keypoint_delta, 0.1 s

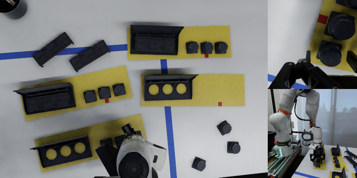R 67 939 -128, 10 99 5, -48 1 88, 70. Camera 966, 6 100 5, 100 -6 0

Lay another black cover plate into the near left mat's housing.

R499498503502500496498499504
